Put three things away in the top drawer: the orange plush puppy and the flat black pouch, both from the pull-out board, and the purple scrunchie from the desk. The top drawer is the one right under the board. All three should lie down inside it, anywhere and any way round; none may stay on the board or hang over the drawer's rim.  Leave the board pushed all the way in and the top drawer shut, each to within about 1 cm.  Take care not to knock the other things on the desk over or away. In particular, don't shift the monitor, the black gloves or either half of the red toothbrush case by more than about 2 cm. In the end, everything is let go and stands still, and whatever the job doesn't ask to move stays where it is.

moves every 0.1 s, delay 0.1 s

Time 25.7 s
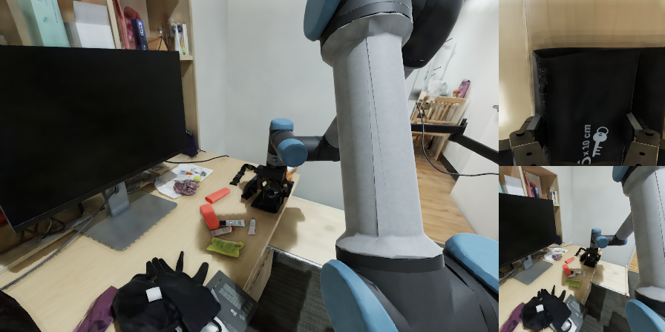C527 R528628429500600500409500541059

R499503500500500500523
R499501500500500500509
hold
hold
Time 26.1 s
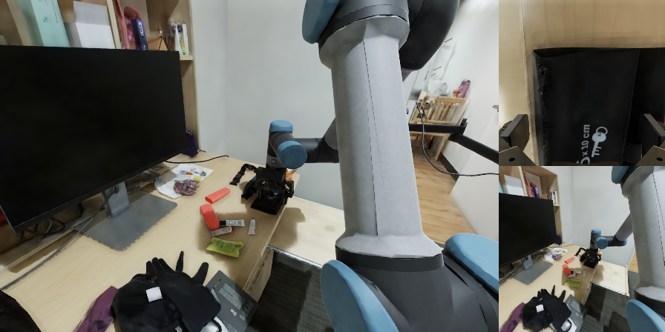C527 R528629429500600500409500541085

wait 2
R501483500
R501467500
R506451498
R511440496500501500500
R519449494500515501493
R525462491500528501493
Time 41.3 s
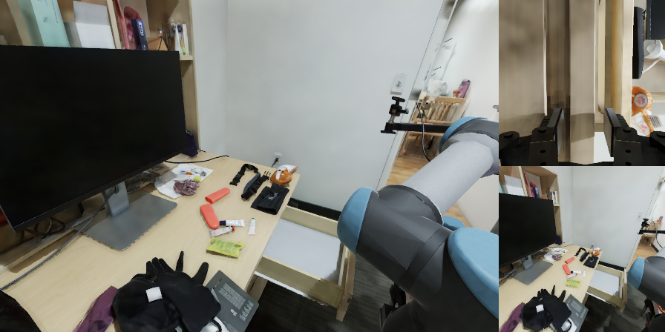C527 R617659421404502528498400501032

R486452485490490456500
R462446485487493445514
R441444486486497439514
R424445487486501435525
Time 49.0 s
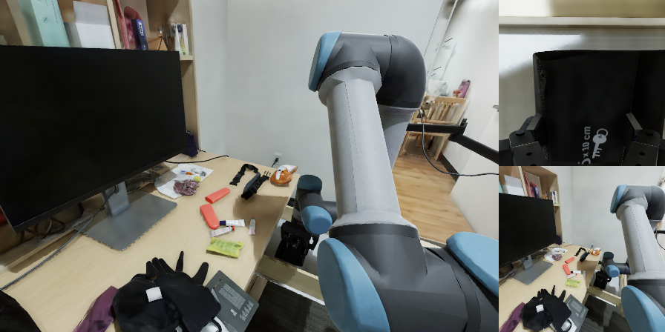C527 R552668405500600500409500542056

R495539502500501500529
R497524502500501500529
R498513502500501500529
R498506502501500500529
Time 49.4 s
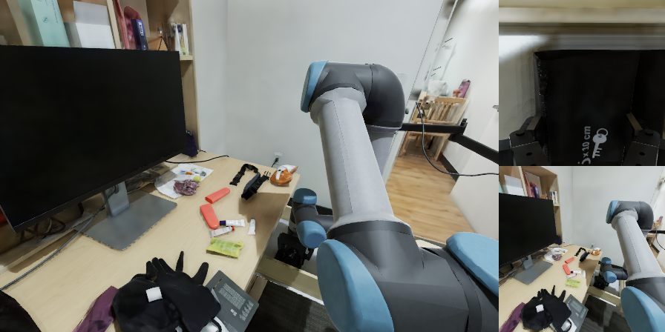C527 R551680406500600499409500542059

R499502503501500500523
R499501503501500500508
R499499502
hold
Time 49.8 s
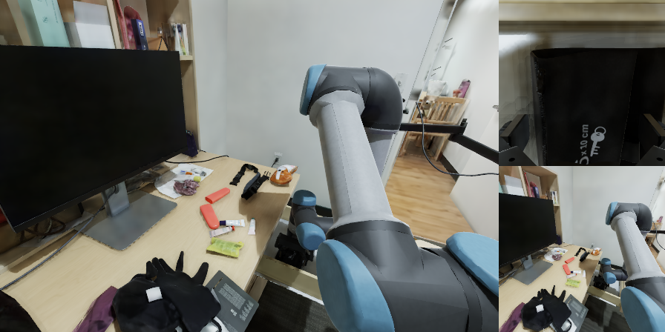C527 R551681406500600500410500543085

hold
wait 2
R504482499
R507465497
R512439495
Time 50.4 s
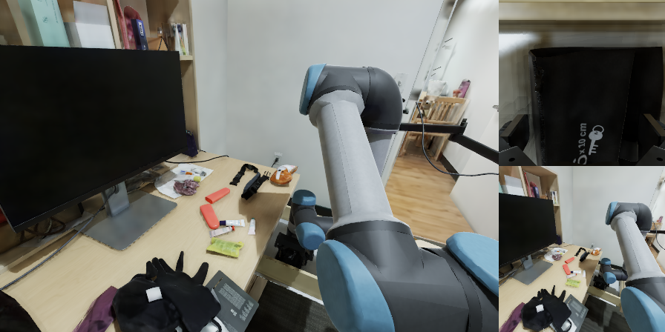C527 R550680406500600500410500543085

R515417494
R515401494
R513391494
R510386495
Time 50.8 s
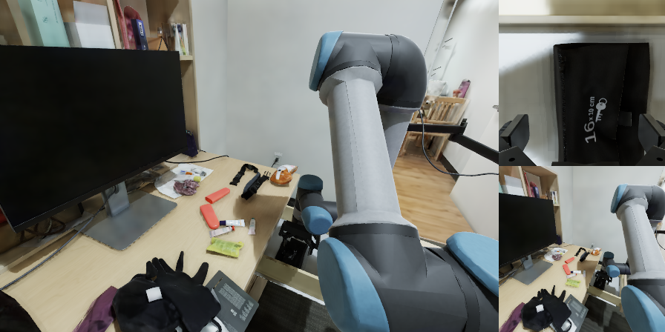C527 R553662405500600500409500543085

R508384495
R506383497
R504383499
R500393516
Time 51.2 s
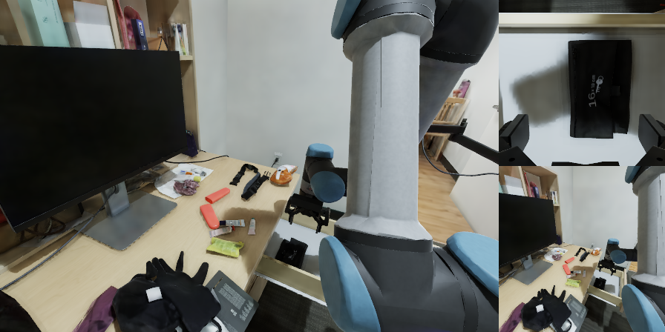C527 R555635405500600500409500543085

R497403533501500500500
R492425560502501499500
R488444582503501499500
R485461598504501498500
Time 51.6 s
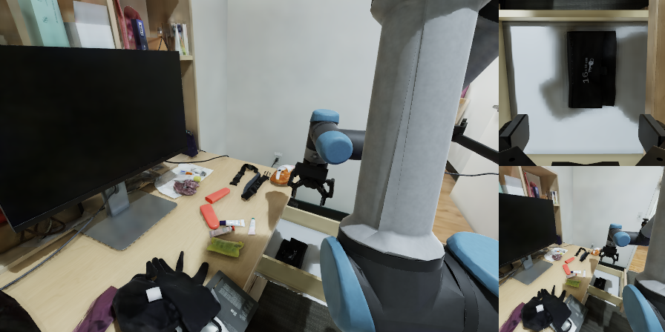C527 R554612412500600501410500543085

R483472607504501498500
R482480612504501498500
R482484614504502498500
R482487614504502498500
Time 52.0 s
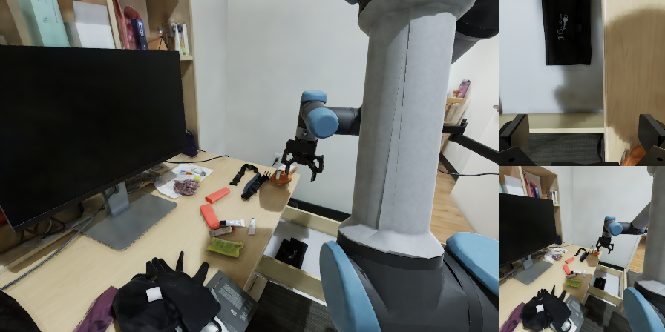C527 R551603437501600504410499544085

R482488613504502498500
R484501600503501498500
R487514586503501498500
R492527563
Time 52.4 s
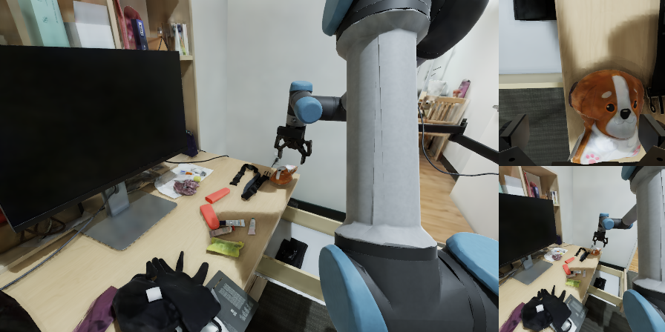C527 R547600464503600508411499545085

R495537543
R498532526
R500524514
R500515507
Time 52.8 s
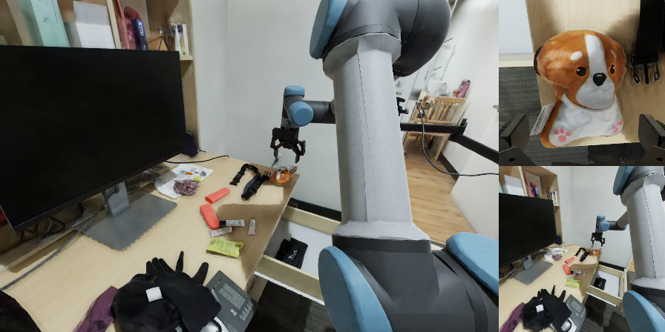C527 R545607476504599509411499545085

R501509504
R501505502
R501504501
R501503501
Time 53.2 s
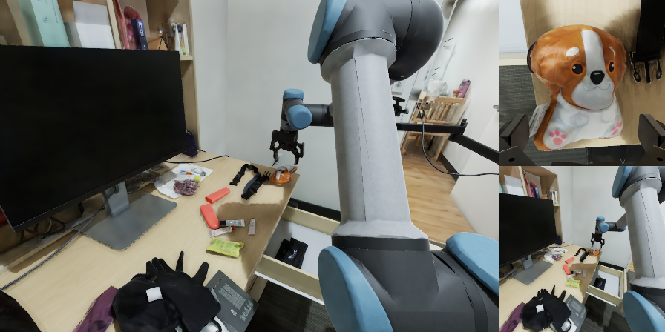C527 R545609477504599509411499545085

hold
hold
hold
hold
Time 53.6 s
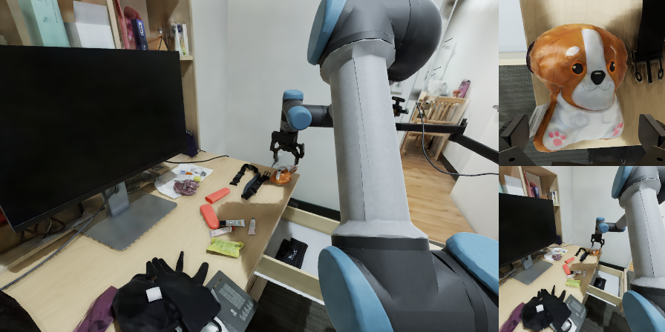C527 R545610477504599509411500545085

hold
R500514500501505501500
R501530500501509501500
R501540501501509501500
R501547501500507501500
R502542501500504501500
R502537500
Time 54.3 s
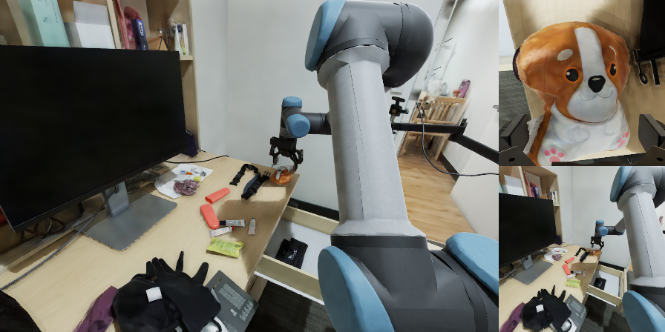C527 R545618478504599510414498551085

R502526500
R501517499
R501511498499501500460
R501507498499501500460
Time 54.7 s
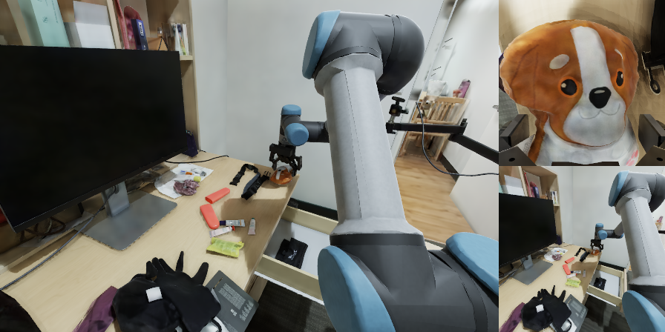C527 R545624479504599510414498552085

R501504498499501500460
R501503499
R501501499500500500460
R501501499500500500460
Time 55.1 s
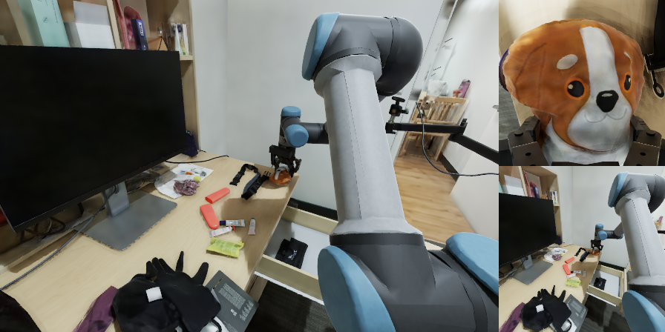C527 R545626478504599510415498552056

R501500500500500500460
R501500500500500500460
R501484497500500500460
R500468494
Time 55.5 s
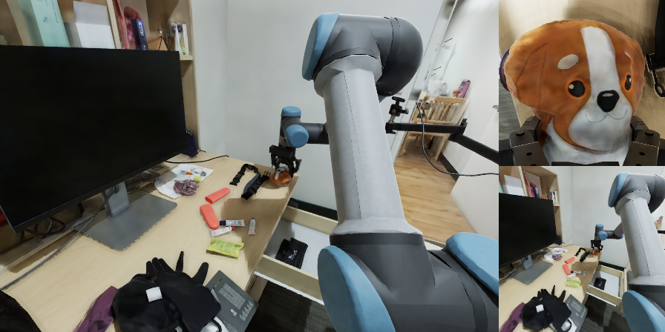C527 R545626478504599510415498552056

R507456479500499500490
R514448466500498500490
R527456446500497500490
R537468429501496500490
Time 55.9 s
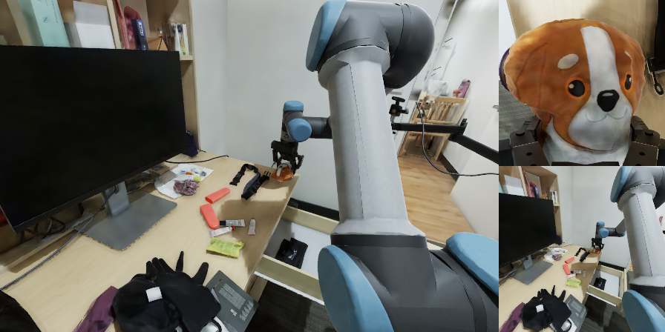C527 R547618474504600509415499552056

R545479417501495500490
R550487410501495500490
R552491406501495500490
R553493404501496500490
